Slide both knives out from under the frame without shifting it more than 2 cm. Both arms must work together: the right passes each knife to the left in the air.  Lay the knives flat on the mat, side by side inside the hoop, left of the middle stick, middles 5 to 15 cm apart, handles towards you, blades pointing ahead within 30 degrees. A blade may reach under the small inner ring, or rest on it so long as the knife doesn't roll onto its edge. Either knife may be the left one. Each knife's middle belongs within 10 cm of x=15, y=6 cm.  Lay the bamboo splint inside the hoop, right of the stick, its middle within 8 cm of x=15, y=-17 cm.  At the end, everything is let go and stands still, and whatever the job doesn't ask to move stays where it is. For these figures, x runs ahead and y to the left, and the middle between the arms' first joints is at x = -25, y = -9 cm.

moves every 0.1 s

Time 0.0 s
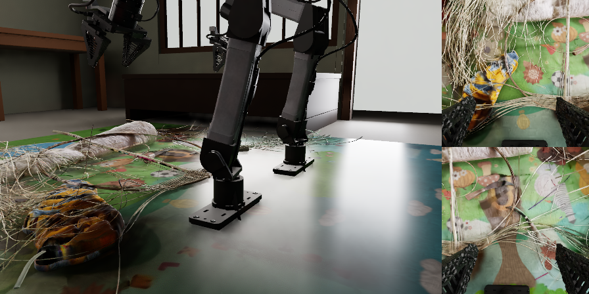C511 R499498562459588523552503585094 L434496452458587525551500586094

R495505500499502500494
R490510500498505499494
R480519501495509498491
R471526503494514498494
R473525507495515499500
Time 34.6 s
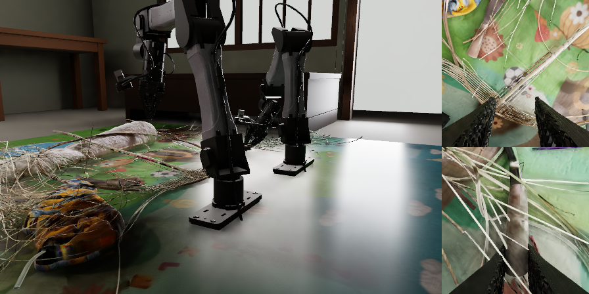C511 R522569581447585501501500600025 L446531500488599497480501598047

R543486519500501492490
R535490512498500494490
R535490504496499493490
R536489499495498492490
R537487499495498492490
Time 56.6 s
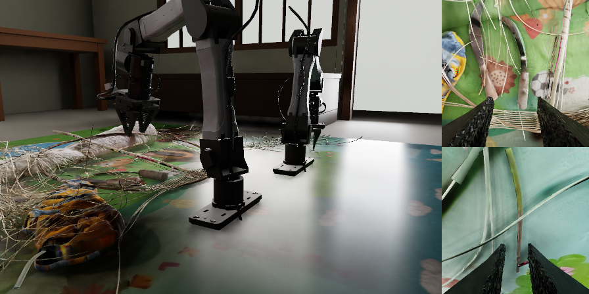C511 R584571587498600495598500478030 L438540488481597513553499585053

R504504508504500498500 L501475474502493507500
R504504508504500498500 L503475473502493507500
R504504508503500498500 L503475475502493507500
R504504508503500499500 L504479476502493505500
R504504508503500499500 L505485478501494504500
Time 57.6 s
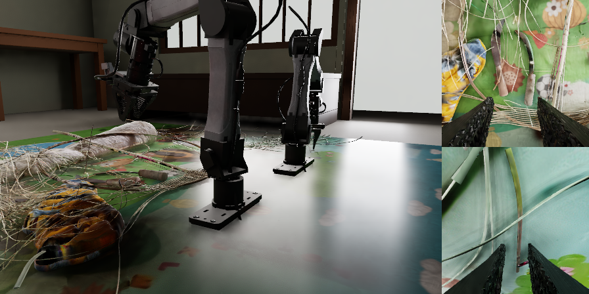C511 R584571587498600495598500478030 L437529481470594517548499588053

R504504508504500499500 L506488483500495503500
R504504508504500499500 L505490484500495502500
R504504508504500499500 L505492485500496502500
R504504508503500498500 L504494486500496501500
R504504508503500498500 L504493487500496502500
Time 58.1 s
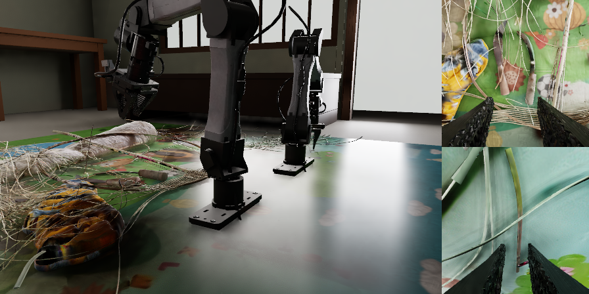C511 R584571587498600495598500478030 L437528480469594517547500588053

R504504508504500498500 L505494487500496501500
R504504509504500499500 L505494487500496501500
R504504509504500499500 L505495489500497501500
R504504508504500499500 L503499492
R504504508504500499500 L502502496
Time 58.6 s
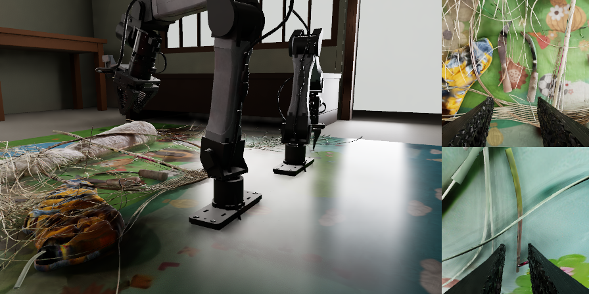C511 R584571587498600495598500478030 L438525477467593517545500589053

R504504508504500498500 L500503499
R504504508504500498500
R504504508503500498500
R504504508503500499500
R504504508503500499500
R504504508504500499500
R504504509504500498500
R504504509504500498500
R504504509504500498500
R504504508504500499471
R504504508504500499471
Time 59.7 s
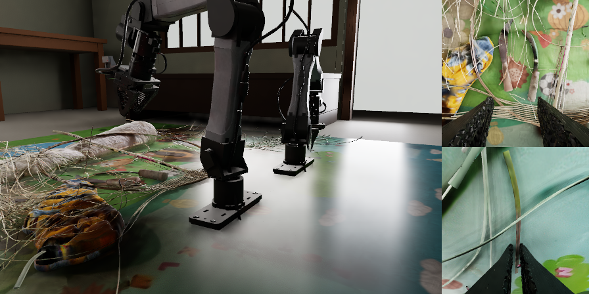C511 R585571588499600496598500478007 L438526477467593516544500590053

R503504508504500499489
R502504507
R501504506
R501504506
R501504506
R501504506
R501504506
R501504506
R501504506
R501504506
R501504506
R501504506
R500502505
R499501503
R496498496
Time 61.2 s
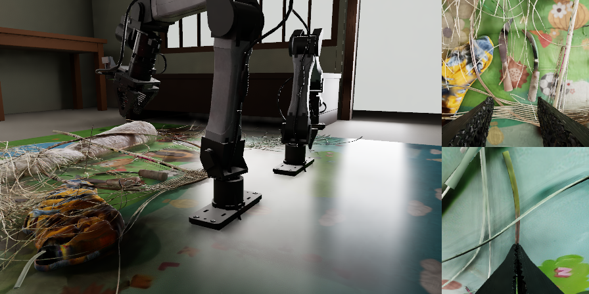C511 R585571588500600496598499478003 L438526477468593516544500590053

R494495489
R492495477
R490494465
R491489461
R493483463
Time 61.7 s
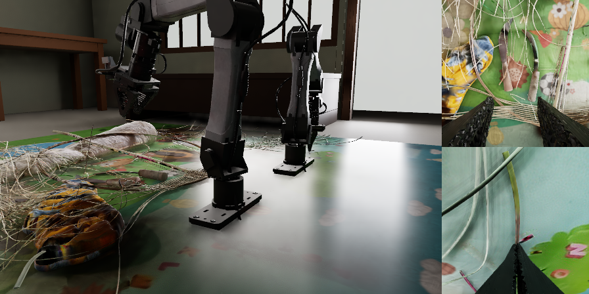C511 R581571575499600496598500478003 L438526477468593516544500590053

R490469475503498499498
R485457483503496499498
R471450492502494500498
R458448496501493500498
R453452501501494500498
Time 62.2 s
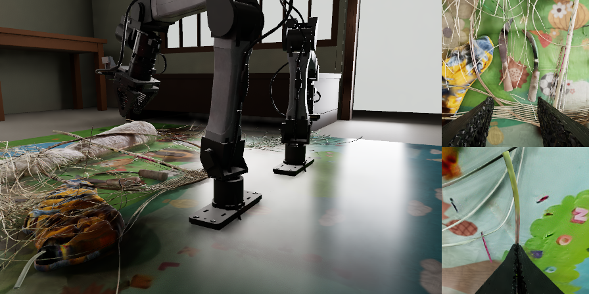C511 R572558570500600497599500486003 L438526477468593516544500590053

R455457500502497500498
R459462497501500500498
R472471498
R471475496502502500498
R467479493503501500498
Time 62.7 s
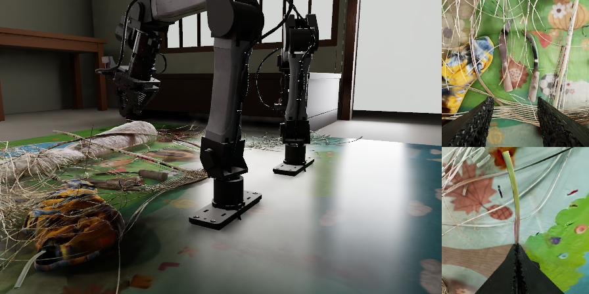C511 R558551569500600495600499493003 L438526477468593516544500590053

R458478491504499500498
R456480489505498500498
R457484486504499500498
R458487485503500501498
R470490487502502501498
